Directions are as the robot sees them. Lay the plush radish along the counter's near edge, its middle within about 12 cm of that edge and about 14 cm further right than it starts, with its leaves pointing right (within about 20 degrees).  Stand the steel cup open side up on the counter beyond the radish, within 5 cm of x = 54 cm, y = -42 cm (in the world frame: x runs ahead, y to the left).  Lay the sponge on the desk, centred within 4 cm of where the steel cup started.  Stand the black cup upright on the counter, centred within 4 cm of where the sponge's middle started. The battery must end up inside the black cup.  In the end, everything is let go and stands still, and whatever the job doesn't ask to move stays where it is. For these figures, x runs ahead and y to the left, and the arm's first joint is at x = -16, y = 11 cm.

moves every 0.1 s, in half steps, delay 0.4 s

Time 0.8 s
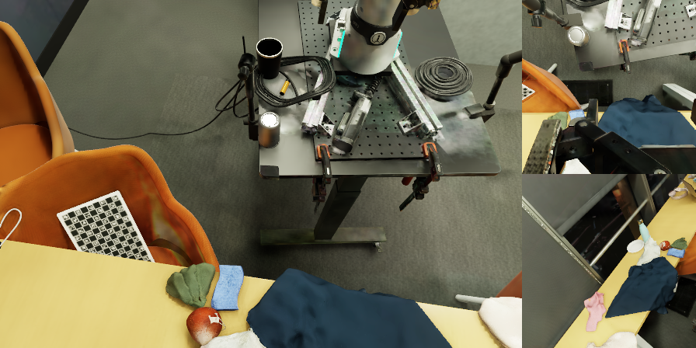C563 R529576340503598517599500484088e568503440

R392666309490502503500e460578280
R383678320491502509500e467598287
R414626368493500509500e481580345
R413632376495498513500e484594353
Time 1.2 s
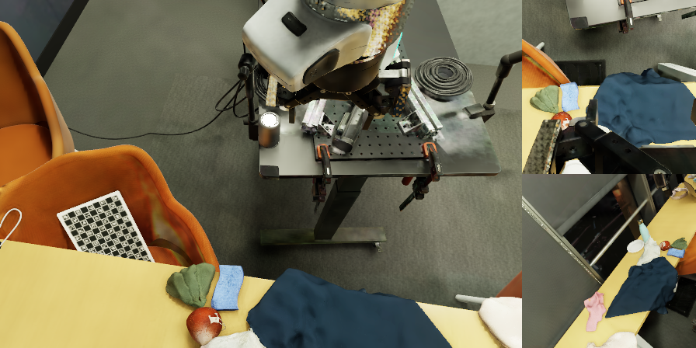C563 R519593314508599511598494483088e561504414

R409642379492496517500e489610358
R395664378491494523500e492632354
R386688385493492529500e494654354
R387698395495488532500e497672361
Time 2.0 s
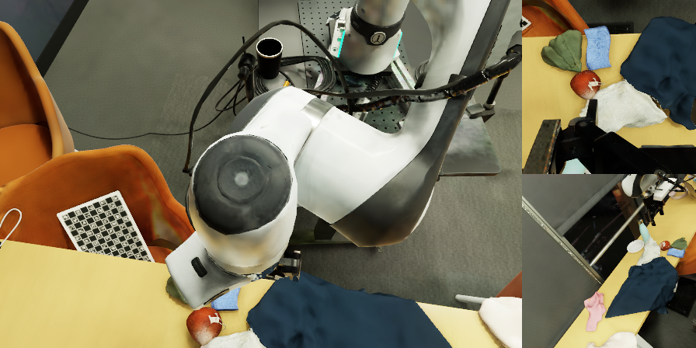C563 R491642279496600504598505482088e555530369

R436634445497476532500e509656453
R447618452497476528500e508642467
R456600459497478524500e507626477
R466580464498480520500e506606485
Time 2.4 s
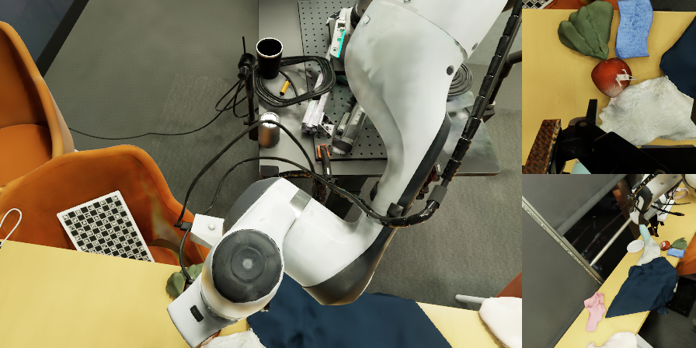C563 R479668272482598503598518487088e554551355

R473558469496484518500e505584490
R479536472497488512500e502560496
R485514474497492508500e502536498
R488500479495494506500
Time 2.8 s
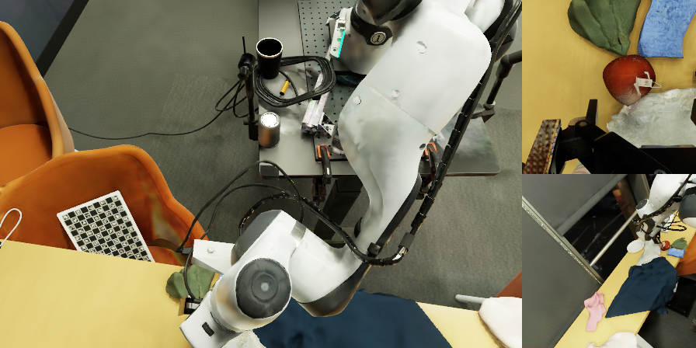C563 R472690268469595500595531498088e556572349

R490492481496494504500
R494492483496496502500
R496494485
R495496487
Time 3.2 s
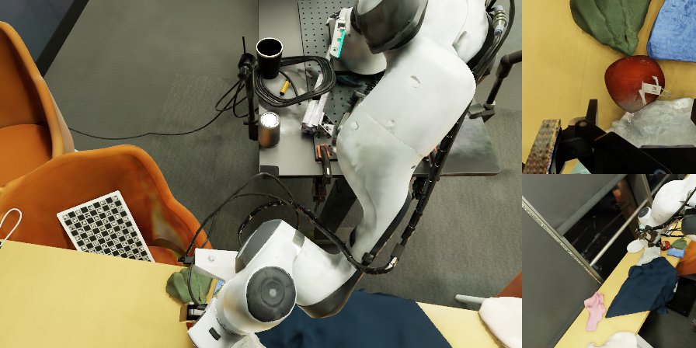C563 R470697267464593499593536502088e556580348

R495498489
R497500494
R498502496
hold
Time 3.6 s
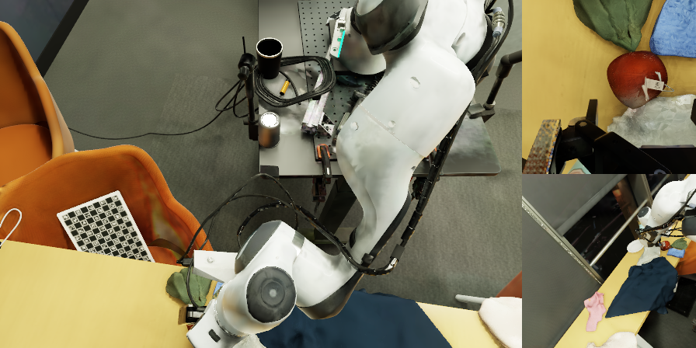C563 R469697265463593498593537502088e556580348

hold
hold
hold
hold
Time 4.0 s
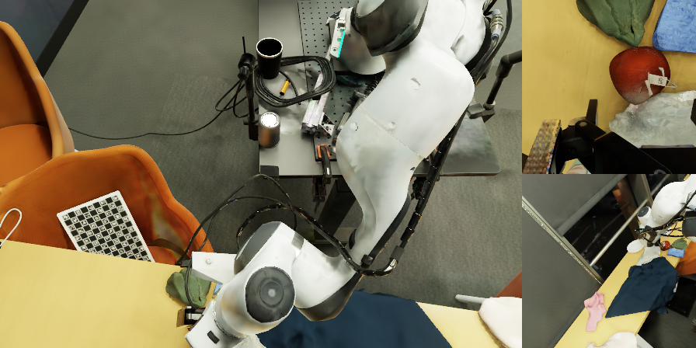C563 R469696264463593497593537503088e556581348

R498504502
R498510502
R494532503504498500500
R490550503506496499500
R482570502
R474584501
R472582501
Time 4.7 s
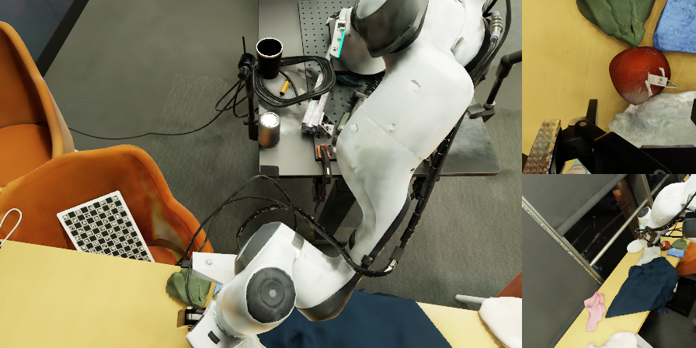C563 R469697264463593497593537503088e556582348

R474576497
R479562494
R485550492
R487538491
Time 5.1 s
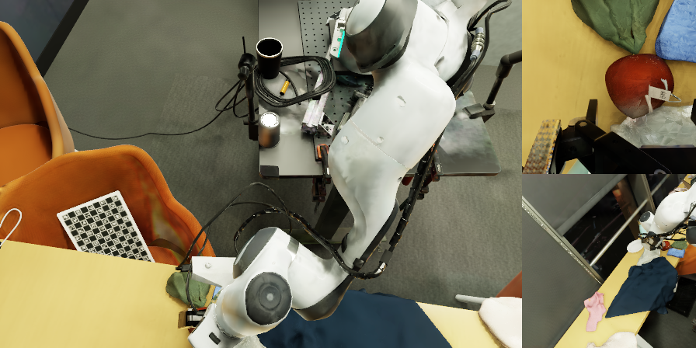C563 R467706265462592497592538506088e553590349

R487532493
R486524496
R484520498e455536525
R484512502e461524522
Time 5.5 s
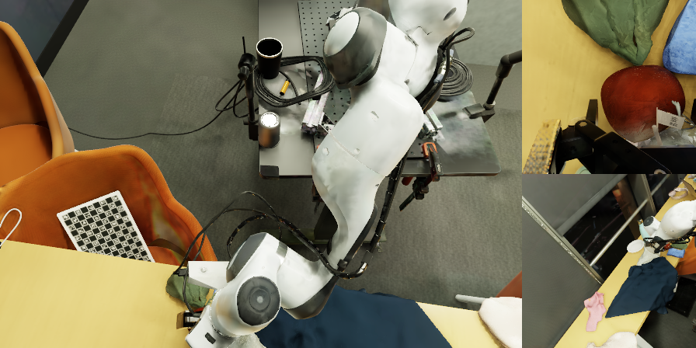C563 R464716265463593497592538508088e548600352

R486506500500506500500
R488500501500506498500
R492496501500506498500
R496496502500506498500
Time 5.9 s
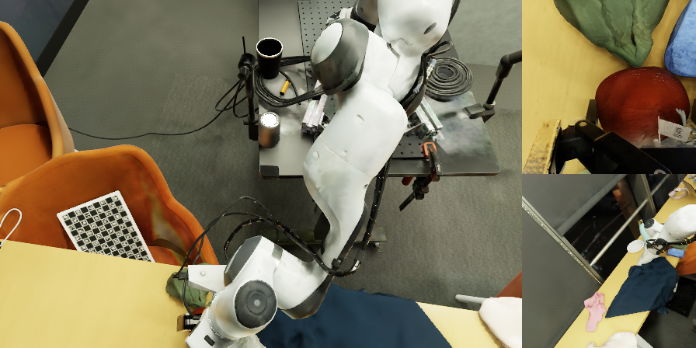C563 R463720264463593497592537508088e544606355

R496496504502506498500
R496496504502506498460
R496496504502506498460
R496496504500504498460
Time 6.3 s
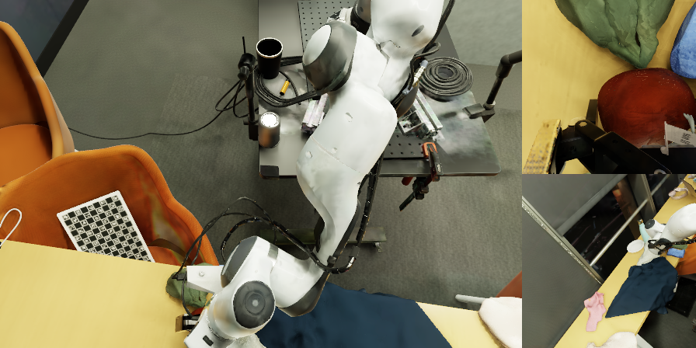C563 R462721264462593497592538508088e541608356

R498500504500502500460
R500502504500500500460
R504502502500500500460
R504500500500500500460
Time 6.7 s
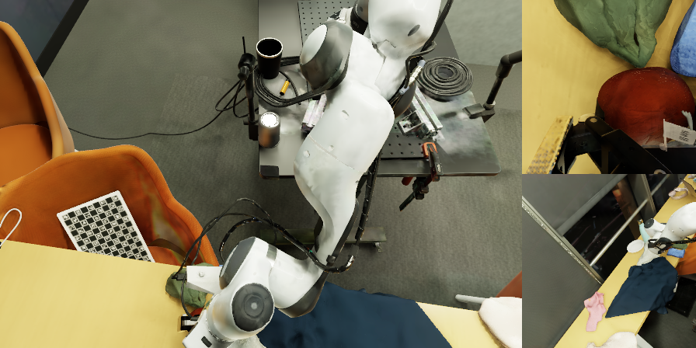C563 R462720264463593498593537506074e540608357

hold
hold
hold
hold
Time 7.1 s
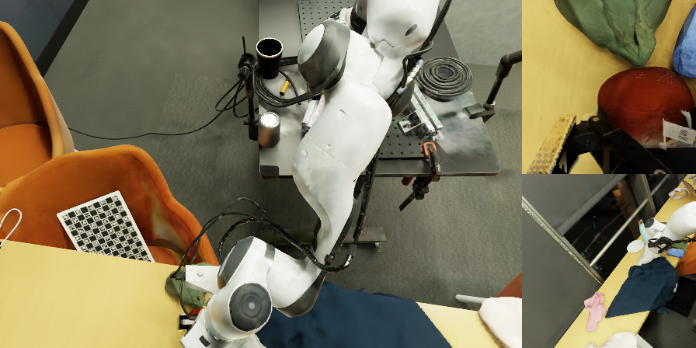C563 R462720264463593498593537505072e540608357

R502496500
R500492502
R500482502
R500472502
R500458500
R500448500e511428477
R500444500e508426479
R500446504
R497456506
R495466508
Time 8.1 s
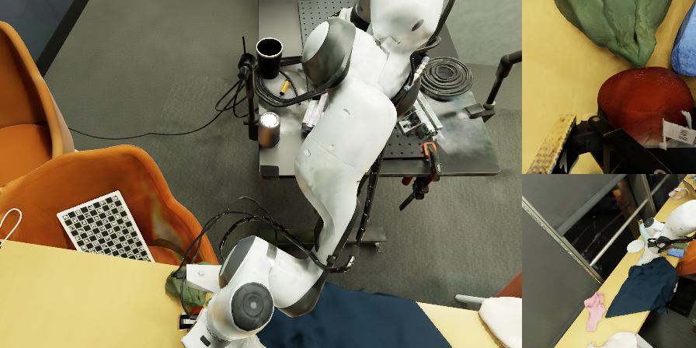C563 R462718264462593498593538505072e541605355

R495478506
R495484506
R494488503
R492486501
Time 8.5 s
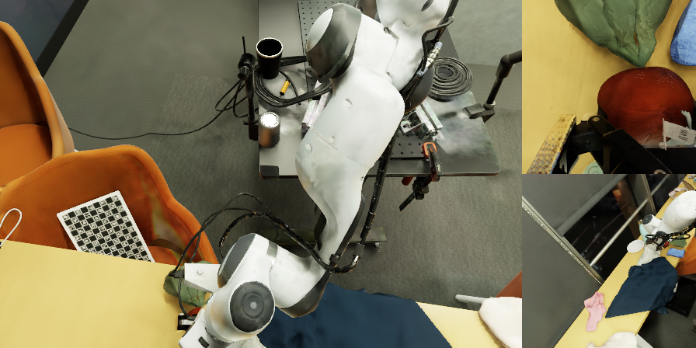C563 R462713264463593498593537505072e542598353

R492486501
R492486499
R496490500
R498494500
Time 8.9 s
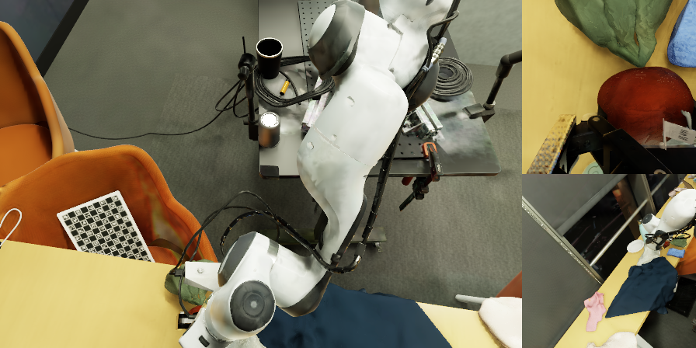C563 R463712264463593499593537504072e543596353

hold
hold
hold
hold
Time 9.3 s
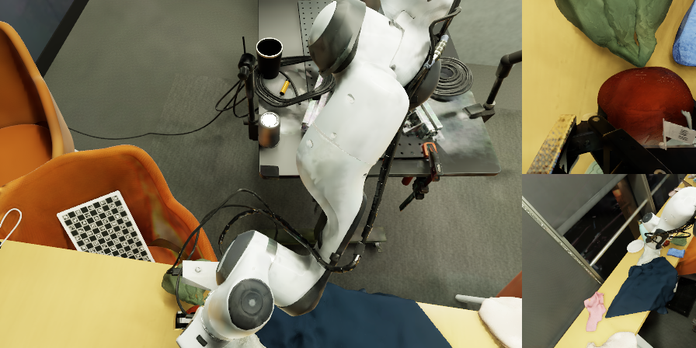C563 R462710264463593498593537505072e543595352

hold
hold
hold
R498502500e498504502
